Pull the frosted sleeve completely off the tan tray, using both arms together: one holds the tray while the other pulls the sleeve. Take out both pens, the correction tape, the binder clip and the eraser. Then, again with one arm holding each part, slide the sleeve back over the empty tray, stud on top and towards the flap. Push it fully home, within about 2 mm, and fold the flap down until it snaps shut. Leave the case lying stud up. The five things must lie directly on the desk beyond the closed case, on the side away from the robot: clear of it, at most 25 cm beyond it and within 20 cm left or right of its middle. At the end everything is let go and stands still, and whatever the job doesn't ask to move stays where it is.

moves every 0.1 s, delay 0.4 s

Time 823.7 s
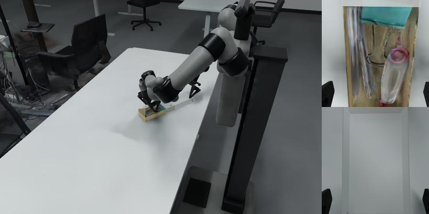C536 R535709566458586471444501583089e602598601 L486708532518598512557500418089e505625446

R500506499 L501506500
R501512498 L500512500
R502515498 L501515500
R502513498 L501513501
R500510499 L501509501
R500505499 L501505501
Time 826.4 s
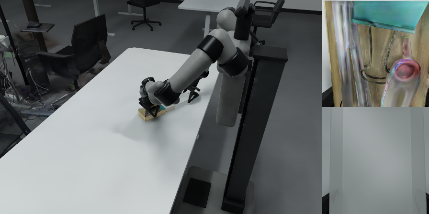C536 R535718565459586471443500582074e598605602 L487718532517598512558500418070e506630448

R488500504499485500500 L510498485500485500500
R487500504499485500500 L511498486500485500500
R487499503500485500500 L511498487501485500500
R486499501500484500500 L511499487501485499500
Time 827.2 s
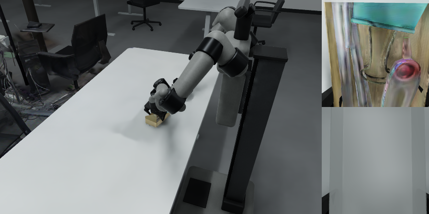C536 R527718570474587458415501553074e593606603 L496718520511598517585500447070e510631436

R508500533 L499501493499496500500
R512502536 L496503492
R514503540504502498500 L495504491498498500500
R514504542505503498500 L493504488497498500500
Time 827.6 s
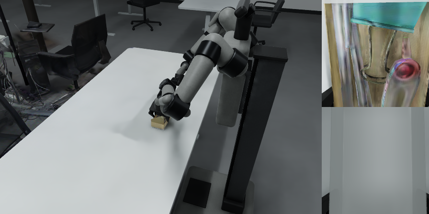C536 R522718572483585451406501534074e589608603 L501717517508597521593500464070e513634432

R512504539506503498500 L492504487496497501500
R513505539507503497500 L491505485496497501500
R513505539507503497500 L490506485496497501490
R513505540507503497500 L491506485496497501504
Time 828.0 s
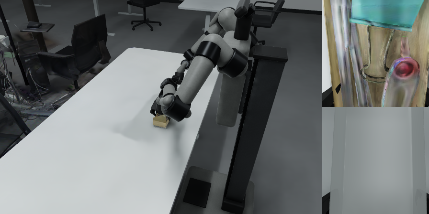C536 R523717575483583446405500531074e589609603 L503716519508597524593501463070e514635432

R513505539507503497500 L491506484496497501500
R512505537507503497500 L491506484496497501500
R512505536506503497500 L491507484496497501500
R511504530505503498500 L492506487496497501490
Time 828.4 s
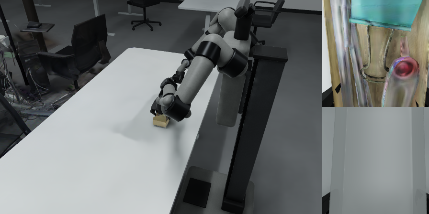C536 R524717578483582446405500531074e590609603 L503716520509597524593501463070e514635432

R505501511 L497501497
R503500504 L498500499499499500504
R502500502 L498501499
L498501499
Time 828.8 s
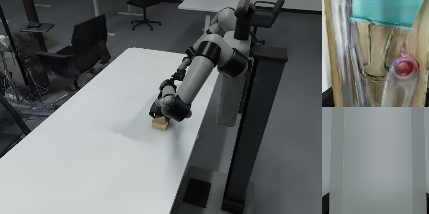C536 R527718589483586452406500534074e591608603 L501718516507598521594500465070e514635431

L498500499
hold
hold
hold
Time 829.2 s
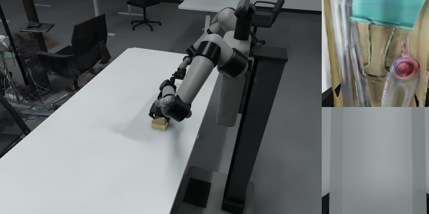C536 R527718591483587453406500534074e591607603 L501718515507598520594500466070e514635431

L499500500500500500515
L499500500500500500515
L501499501501501500510
L501498502
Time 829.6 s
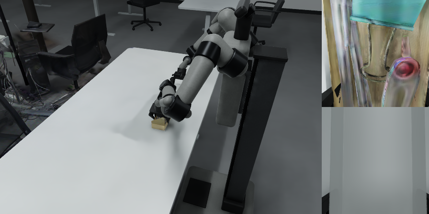C536 R527718591483586453406500534074e591607603 L501718515507598520594500466070e514635431

L501499502
L501499502
L501485502
L501471501
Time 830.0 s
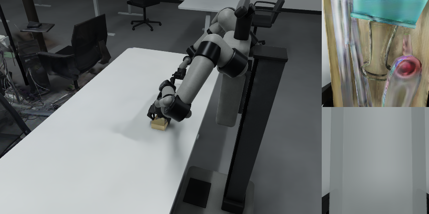C536 R527718591483586453406500534074e591607603 L500719515507598519594499467083e514634431

L499471495494502500460
L494479489487504501460
L497487487484506501461
L497487491485507501481
L494490491484506501500
L494493491485506502500
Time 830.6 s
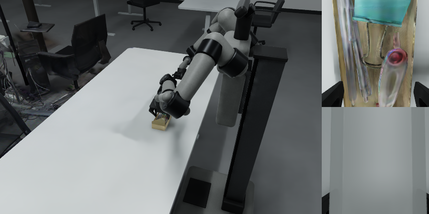C536 R527718591483586453406500534074e591607603 L501711513509599514594496465059e512630432

L495495496491504502500
L496499499496502502500
L496503499
L499505498
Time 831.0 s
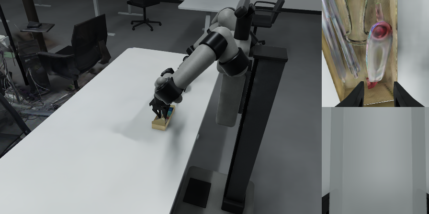C536 R527718591483586453406500534074e591607603 L502708508511599491590486459029e507621440

L499505499
L500506498
L501507498
L501506499
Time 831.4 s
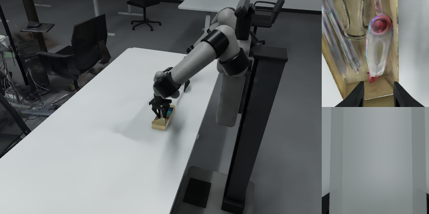C536 R527718591483586453406500534074e591607603 L501708508510598485589485458029e505619444

L502505499
L504504499
L504504499
L503504499
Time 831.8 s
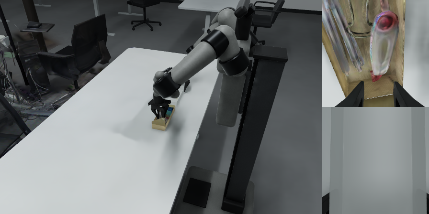C536 R527718591483586453406500534074e591607603 L500708507509598485590485458029e505619444

L504504499
L503503499
hold
hold
hold
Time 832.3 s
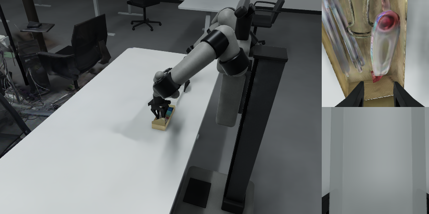C536 R527718591483586453406500534074e591607603 L500709507509598484590485458029e505619444

L502502501499500499500
L503503502
L504503502499498499500
L504503501
L502504499
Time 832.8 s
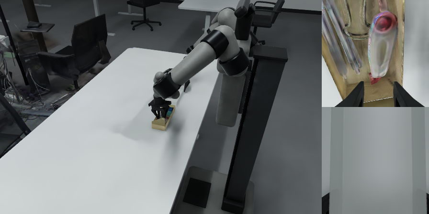C536 R527718591483586453406500534074e591607603 L500710507509598484589485458029e505620444

L500505499
L499505499
L499504500
L499504500
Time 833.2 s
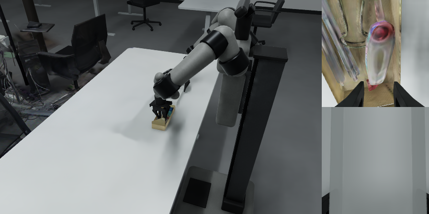C536 R527718591483586453406500534074e591607603 L502711508510598484589484458029e505621446

L500505500
L500505499
L500504499
L500505499
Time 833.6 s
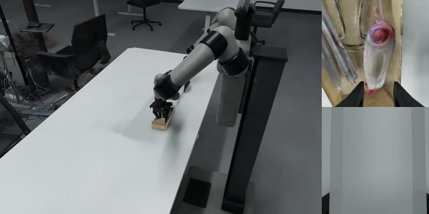C536 R527718591483586453406500534074e591607603 L502713508511598483590483459029e505622446

L500506499
L501506500
L500505500
L500505500
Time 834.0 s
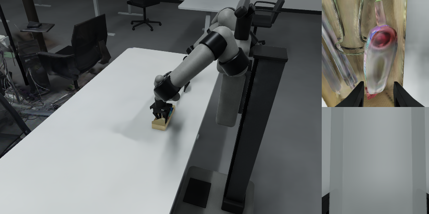C536 R527718591483586453406500534074e591607603 L502714507510598483590484460029e506624446

L499505500
L499506500
L499505501
L500503501
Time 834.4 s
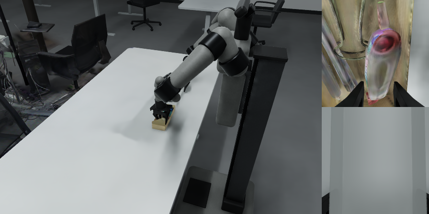C536 R527718591483586453406500534074e591607603 L502716507510598483590484460029e506625446

hold
hold
hold
hold
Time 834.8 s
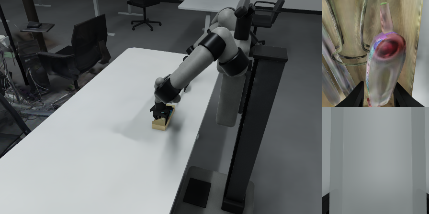C536 R527718591483586453406500534074e591607603 L502718507510598483590483460029e506626447

L499500500500500500484
L499500500500500500484
L499500500500500500488
L499500500500500500489
L499500500500500500489
L499496501
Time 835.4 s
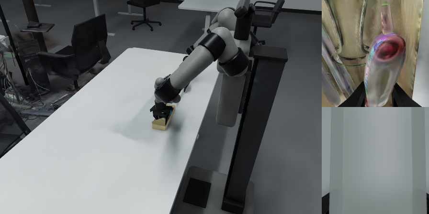C536 R527718591483586453406500534074e591607603 L502718507510598483590483460025e506626447

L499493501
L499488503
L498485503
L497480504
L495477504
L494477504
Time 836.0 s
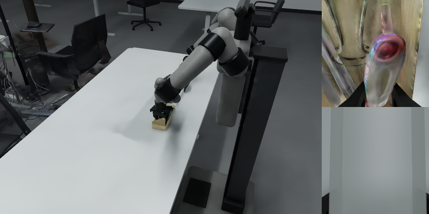C536 R527718591483586453406500534074e591607603 L502718508511598483590483459025e506626447

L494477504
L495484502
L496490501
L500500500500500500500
